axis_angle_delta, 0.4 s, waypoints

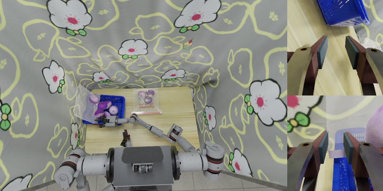R 290 379 156, 4 97 -26, 100 -6 -7, 24. L 213 147 61, 90 22 -38, 44 -44 78, 30. Camera 63 -7 1347, 35 -1 -94, -3 -100 0

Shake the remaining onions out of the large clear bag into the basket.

right position: 0.2 1.9 -0.8; rotation: 1.00 0.04 -0.01 10.0; gripper: 0.0
left position: 0.0 0.0 0.0; gripper: 3.2
